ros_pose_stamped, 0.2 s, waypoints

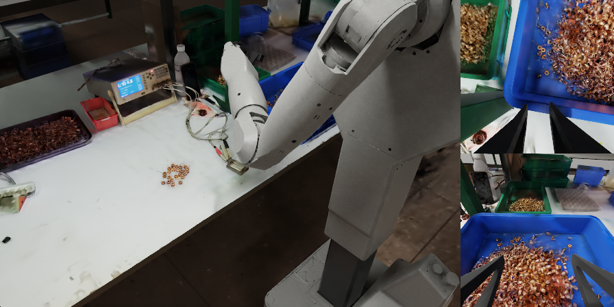R 447 -260 175, 92 -2 -39, -1 -100 4, 89. L 585 -58 135, 13 -51 -85, -98 -16 -6, 28. Camera -349 883 858, 58 -53 -62, -67 -74 0
right_pose: {position: {x: 0.4473, y: -0.2602, z: 0.1755}, orientation: {x: 0.833, y: 0.008, z: 0.553, w: 0.019}}
right_gripper: {position: 0.0893}
left_pose: {position: {x: 0.5845, y: -0.0583, z: 0.1353}, orientation: {x: 0.729, y: -0.628, z: 0.225, w: 0.155}}
left_gripper: {position: 0.0283}

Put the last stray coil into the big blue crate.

right_pose: {position: {x: 0.4459, y: -0.2616, z: 0.1722}, orientation: {x: 0.833, y: 0.008, z: 0.553, w: 0.019}}
left_pose: {position: {x: 0.5933, y: -0.0181, z: 0.1140}, orientation: {x: 0.736, y: -0.611, z: 0.246, w: 0.159}}
left_gripper: {position: 0.0287}
